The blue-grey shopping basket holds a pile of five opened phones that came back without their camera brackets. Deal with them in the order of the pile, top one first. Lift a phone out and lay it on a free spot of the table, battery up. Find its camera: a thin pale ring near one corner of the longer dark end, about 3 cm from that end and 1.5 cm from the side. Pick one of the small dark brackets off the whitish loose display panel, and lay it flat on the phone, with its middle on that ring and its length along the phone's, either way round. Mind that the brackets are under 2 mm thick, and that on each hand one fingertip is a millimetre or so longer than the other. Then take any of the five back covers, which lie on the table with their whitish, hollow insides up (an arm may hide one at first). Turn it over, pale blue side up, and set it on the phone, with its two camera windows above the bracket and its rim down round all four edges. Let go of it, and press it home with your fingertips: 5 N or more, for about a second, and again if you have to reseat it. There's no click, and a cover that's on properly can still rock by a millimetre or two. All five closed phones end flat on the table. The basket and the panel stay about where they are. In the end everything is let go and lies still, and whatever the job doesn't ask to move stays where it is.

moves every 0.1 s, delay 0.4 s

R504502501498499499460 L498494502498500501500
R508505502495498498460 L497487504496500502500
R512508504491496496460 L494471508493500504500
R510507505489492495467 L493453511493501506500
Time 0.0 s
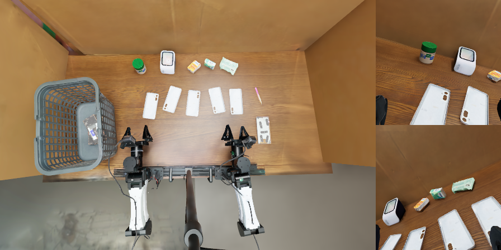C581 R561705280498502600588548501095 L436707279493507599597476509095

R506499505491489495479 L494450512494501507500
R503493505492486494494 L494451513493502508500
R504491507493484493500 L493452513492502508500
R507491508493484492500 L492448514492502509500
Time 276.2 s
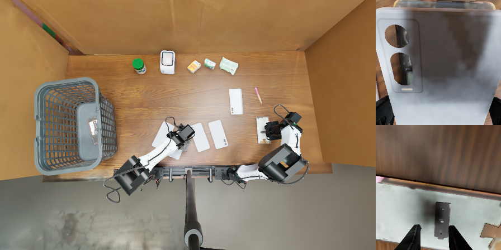C581 R621750278502600507515507401024 L487749261498600503593503463081

L501503502500501501500
L500501504502501501500
L500500506
L501499507503500500500
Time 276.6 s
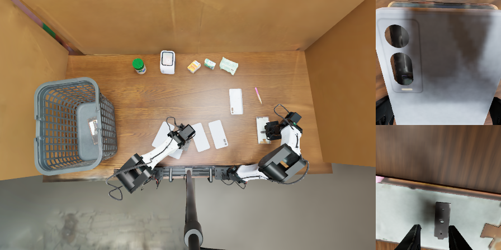C581 R621750278502600507515507401024 L488752261498600503593503463081

L500499506503500501500
L500500506503500501500
L501500506
L501501506
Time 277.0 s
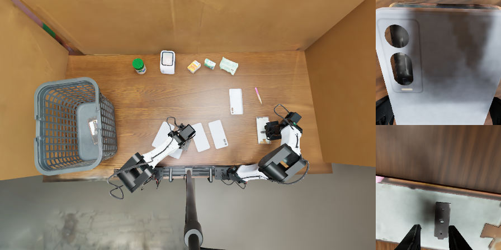C581 R621750278502600507515507401024 L488752262496600503593504463081

L501502506
L501503506
L501503506
L501504506
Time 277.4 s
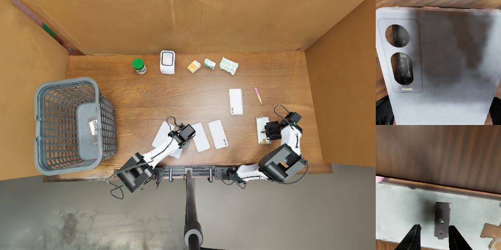C581 R621750278502600507515507401024 L487752262496600504593505463081

L501504506502500501500
L500503505
L500501505
L500500504
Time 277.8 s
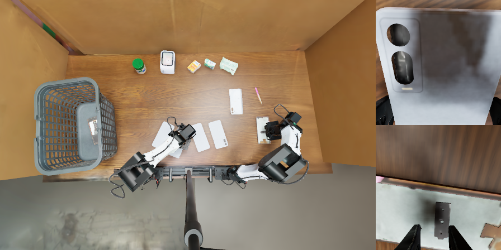C581 R621750278502600507515507401024 L488753263496600505593506463082

L500500504
L500500504
L500500504
L500500504
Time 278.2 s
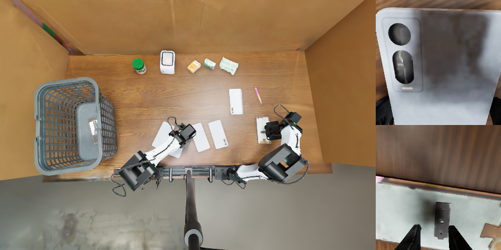C581 R621750278502600507515507401024 L488754263495600505593506463082

L500499503
L500499502
L500499502
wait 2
L501499501500500500514
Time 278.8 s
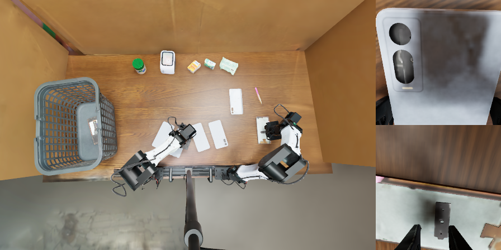C581 R621750278502600507515507401024 L488755264495600506593507463082

L501498502501500499509
L502498501
L503497499
L504493500500501497500
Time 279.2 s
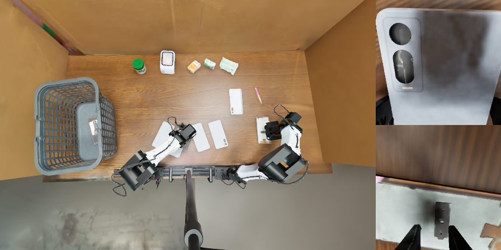C581 R621750278502600507515507401024 L488755264495600507593508463084

L506490502502500496500
L506490501502500496500
L505490501501500496500
L505491501501500496500
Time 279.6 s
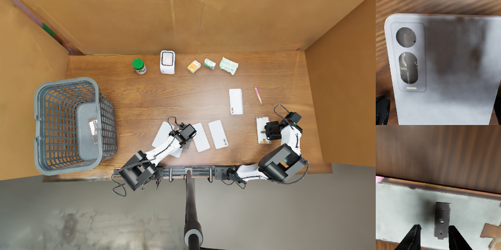C581 R621750278502600507515507401024 L488754265494600508593508463091

L504492501501500497500
L505492501501500497500
L504492501501500497500
L504494500500500497500
L503496500
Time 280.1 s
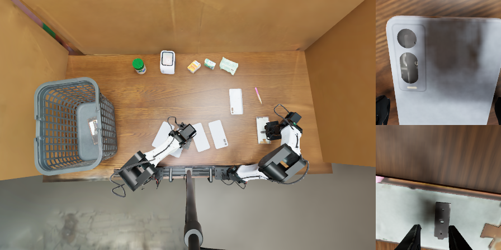C581 R621750278502600507515507401024 L488754265495599509593508464091

L502498499
L503499499
L503499500
L502499500
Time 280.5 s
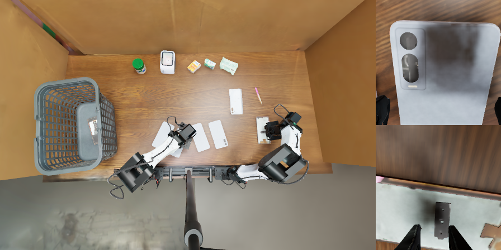C581 R621750278502600507515507401024 L488752266497599510593507464091

hold
hold
hold
L499501500497501498460
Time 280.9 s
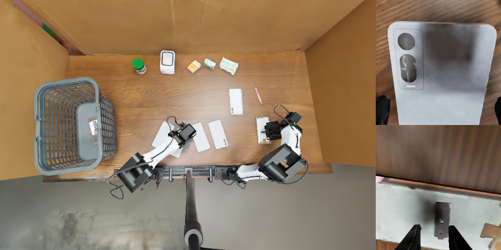C581 R621750278502600507515507401024 L489752266498599510593506464091

L499502500494501495460
L499502500494501495481
L499501500496502497500
L499504498497502500500
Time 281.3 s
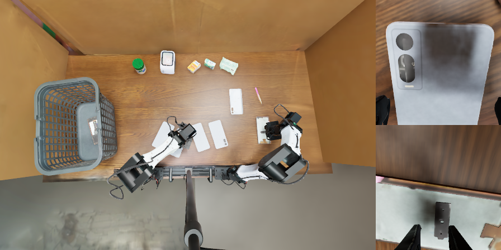C581 R621750278502600507515507401024 L489752265498600509593505464080

L498507497497501501500
L496508497497501502500
L495511496496501503500
L494514496496501504500
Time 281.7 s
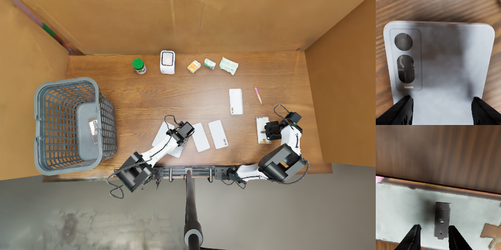C581 R621750278502600507515507401024 L489752265502600505593500464051

L493515495495501505500
L494512496496501504500
L494511496496501503500
L494511496497501503500
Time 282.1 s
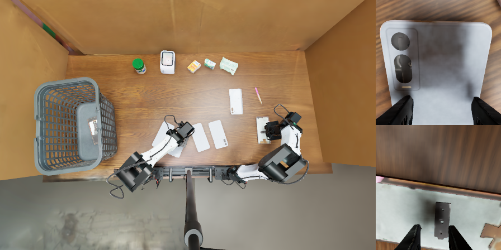C581 R621750278502600507515507401024 L489752265502600504593499463051

L494511496497501503500
L493511495496501504500
L493511495496501504500
L494511496497500503500
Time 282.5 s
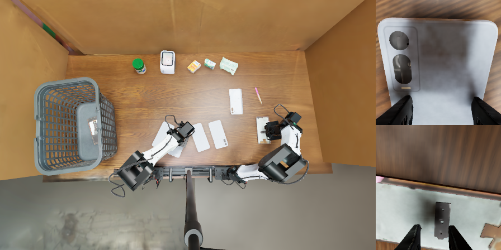C581 R621750278502600507515507401024 L489753265501600503593500463051

L494511496497500503500
L493511495497500503500
L493510496497500503500
L493510496497500503500
L494510496497500503500
